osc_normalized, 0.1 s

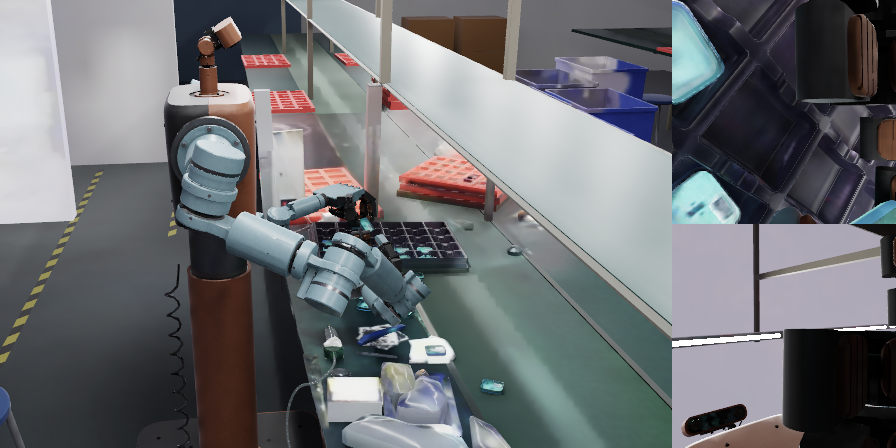R 357 -104 204, 2 21 98, 46 -87 18, 57, tips -73 -69 112, -85 -134 118, -64 -150 116, -14 -82 62, 5 -92 54. L 401 268 98, 19 -6 -98, 56 83 6, 33, tips -69 78 103, -77 128 113, -49 126 108, -12 83 61, 8 92 54. Camera 40 -1768 853, 13 93 -34, 99 -14 0

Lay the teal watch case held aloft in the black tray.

[0.000, 0.000, 0.000, 0.000, 0.000, 0.000, 0.17, 0.000, 0.000, 0.000, 0.000, 0.000, 0.000, 0.000, 0.000, 0.000, 0.000, 0.000, 0.000, 0.000, 0.000, 0.000, -0.066, 0.068, -0.008, -0.027, -0.041, 0.102, 0.58, 0.000, 0.000, 0.000, 0.000, 0.000, 0.000, 0.000, 0.000, 0.000, 0.000, 0.000, 0.000, 0.000, 0.000, 0.000]
